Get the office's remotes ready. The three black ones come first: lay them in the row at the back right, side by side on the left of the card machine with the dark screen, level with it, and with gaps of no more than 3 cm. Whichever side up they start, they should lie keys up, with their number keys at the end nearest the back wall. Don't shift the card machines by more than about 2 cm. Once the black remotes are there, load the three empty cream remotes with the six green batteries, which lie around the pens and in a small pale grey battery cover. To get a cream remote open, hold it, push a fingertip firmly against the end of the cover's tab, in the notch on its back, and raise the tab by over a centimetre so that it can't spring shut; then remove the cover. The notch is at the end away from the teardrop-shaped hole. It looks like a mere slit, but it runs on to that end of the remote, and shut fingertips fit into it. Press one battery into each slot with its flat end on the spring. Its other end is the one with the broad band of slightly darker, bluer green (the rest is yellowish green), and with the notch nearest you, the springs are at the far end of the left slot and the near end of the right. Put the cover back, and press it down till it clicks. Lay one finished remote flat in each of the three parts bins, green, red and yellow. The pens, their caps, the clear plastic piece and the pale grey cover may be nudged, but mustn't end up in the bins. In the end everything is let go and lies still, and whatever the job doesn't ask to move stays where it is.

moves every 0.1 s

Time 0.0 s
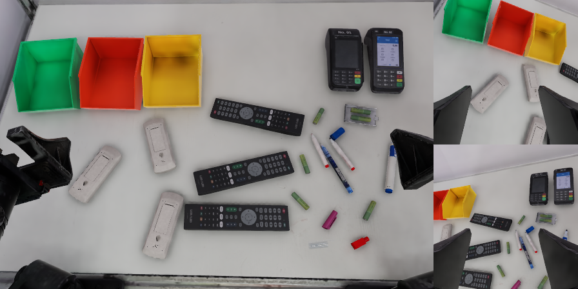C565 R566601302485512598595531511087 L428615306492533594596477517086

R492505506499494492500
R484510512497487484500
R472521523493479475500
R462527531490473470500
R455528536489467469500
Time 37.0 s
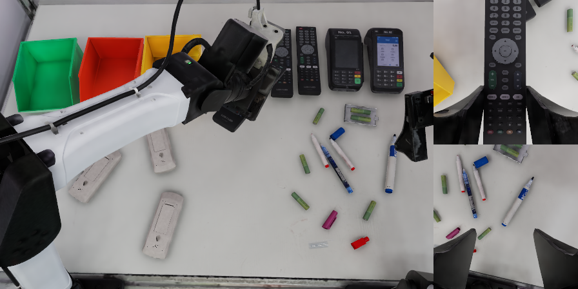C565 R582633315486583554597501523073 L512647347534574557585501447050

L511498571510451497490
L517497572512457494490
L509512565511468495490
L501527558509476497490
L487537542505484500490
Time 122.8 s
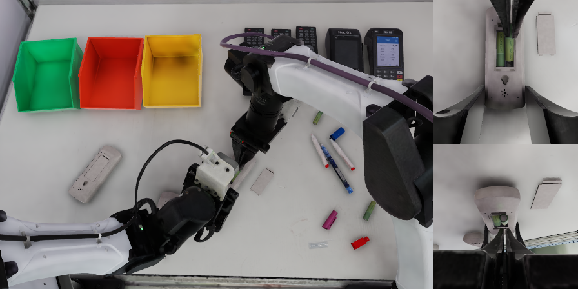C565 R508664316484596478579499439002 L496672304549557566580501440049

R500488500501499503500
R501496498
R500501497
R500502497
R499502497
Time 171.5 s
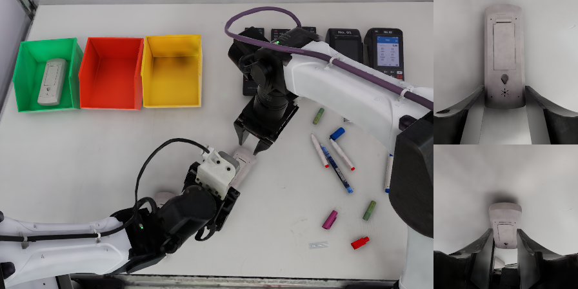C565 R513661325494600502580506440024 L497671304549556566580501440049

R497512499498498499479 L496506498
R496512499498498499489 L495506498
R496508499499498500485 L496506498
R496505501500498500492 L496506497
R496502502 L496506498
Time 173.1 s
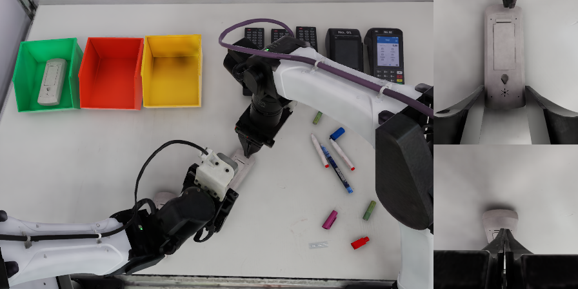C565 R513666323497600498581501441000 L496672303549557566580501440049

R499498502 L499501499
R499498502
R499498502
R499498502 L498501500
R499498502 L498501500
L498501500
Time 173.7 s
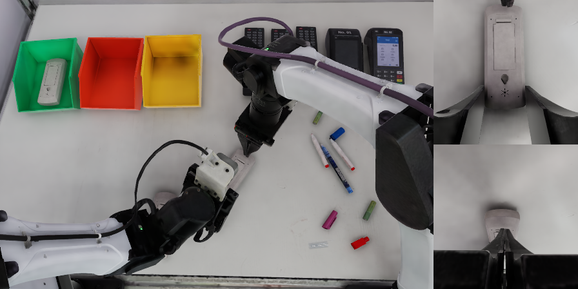C565 R512666324496600499581502442000 L496672303549557566580501440049

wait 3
R498507500499499500500
R495514500499498499500
R496517499
R497519498497499498500
R499515497497499498500
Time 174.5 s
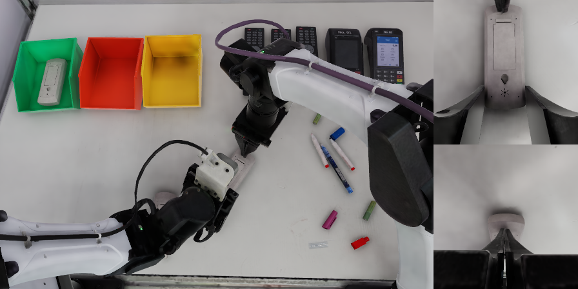C565 R511668324496600499582502443000 L496672303549557566580501440049

R501511497497500498500
R500507497
R500504497
R499504496
R499504495
R497503492
R495503489498500498500
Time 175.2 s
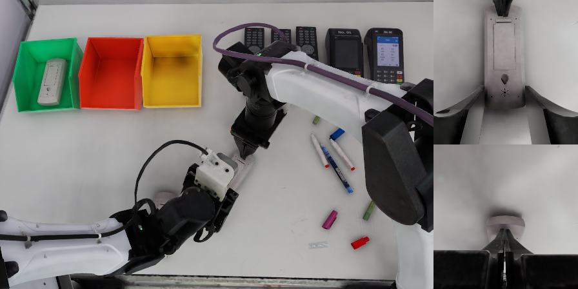C565 R510670323497600498582501443000 L496672303549557566580501440049

R495502489498501498500
R496502489498501498500
R496500491497502500500
R497499491497502500500
R497498491497502501500
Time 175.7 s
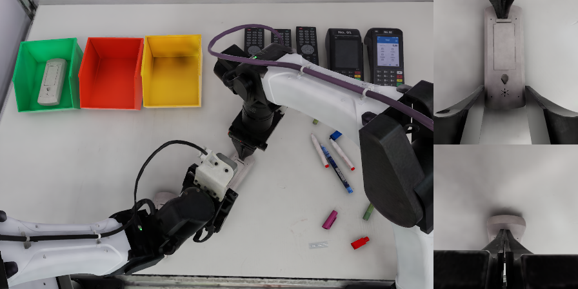C565 R510670323499600499583501444000 L496672303549557566580501440049

R497497491497502501500
R497496491497501501500
R497496491497502501500
R497495491497501501500
R497495491497501501500
R497495491497501501500
R497495491497502501500
R497495491497501501500
R497495492497501501500
R497496492
R497496492
R497496492
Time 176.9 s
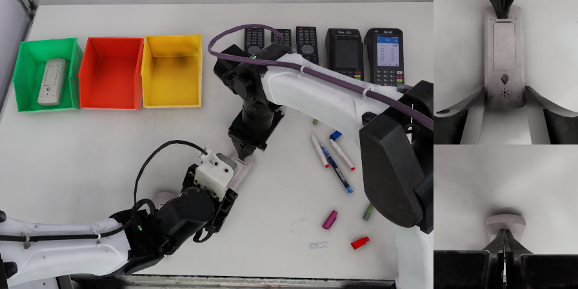C565 R510670323499600499582500443000 L496672303549557566580501440049

R497497493
R497497493
R498497493
R498497493
R498497493
R498497493
R498497494
R498498494
R498498494
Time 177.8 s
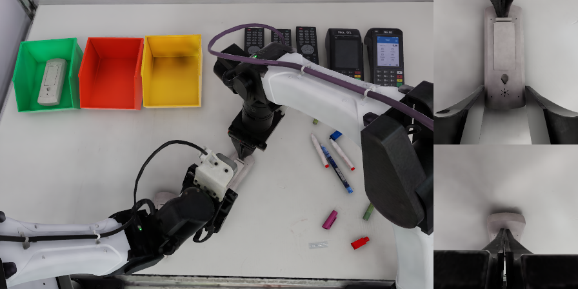C565 R510669323499600499582500443000 L496672303549557566580501440049

R498499494
R498500494
R498500494
R498501494
R498501494
R498501494
R498501494
R498501494
R501501498498499501500
R504501502499499502500
R504499504500499502500
R503496505501498503500
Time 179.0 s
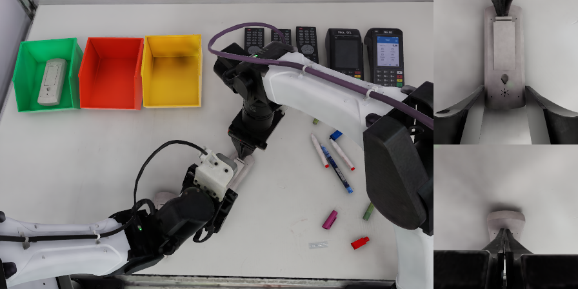C565 R510668323499600500582501443000 L496672303549557566580501440049

R507497511501498504500
R511499517502499504500
R515500522502501504500
R518502526504503502500
R515496522507504500540
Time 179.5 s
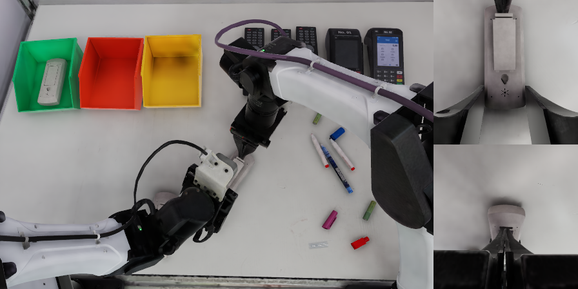C565 R510666323493600496583504444000 L496672303549557566580501440049

R512490517510505499540
R506487508512504498535
R501487501513504497500
R499498499510503495500
R499509503508504493500
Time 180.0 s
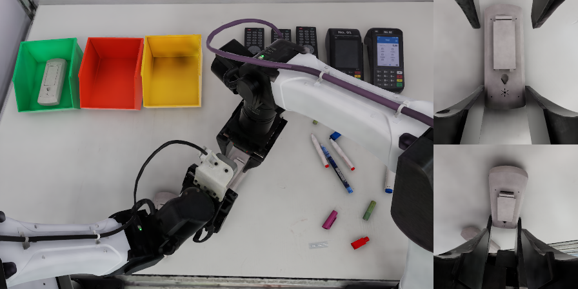C565 R505658314488599498584509447042 L496672303549557566580501440049

R504517511507506492500
R508520516507506492500
R509520520508506492500
R510520522508506492500
R512520524508506493500
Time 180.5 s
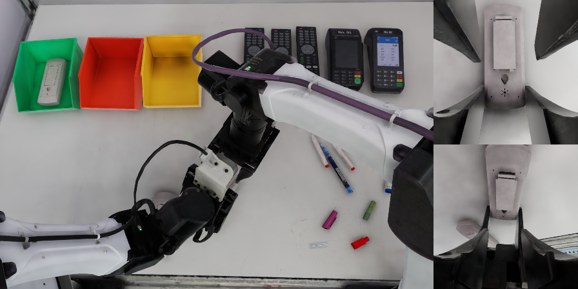C565 R501657309490599496584506447042 L496672303549557566580501440049

R513520527509505493500
R514520529509505493500
R514520530509505493500
R514520530509505493500
R514520530509505493500
R513520528509505494500
R512519525508504494500
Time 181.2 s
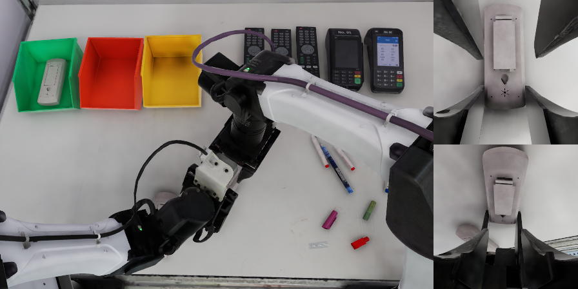C565 R503660311492600497583505445042 L496672303549557566580501440049

R510514521507503495500
R505507515506502497500
R502501509505500498500
R501499504
hold
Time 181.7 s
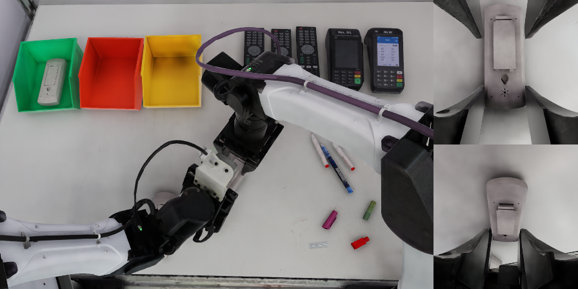C565 R505663316496600503582505443042 L496672303549557566580501440049

R500498498
R500498497
R499498497
R499498497
R500498498
R500498498
R500498498
R500498498
R500498499
R499504499499501499500
R499511499498502498500
R498515499497503498500
R498520499497503497500
R499521498496502496495
